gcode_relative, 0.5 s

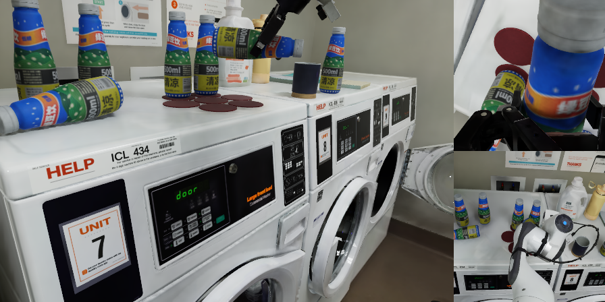R 657 -197 136, 55 6 -83, -49 83 -27, 63. Camera 202 432 145, 61 -72 -33, -75 -66 5

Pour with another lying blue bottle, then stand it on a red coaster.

G91 G1 X7.8 Y-52.1 Z7.2 A-3.6 B-1.2 C5.7 S22.6
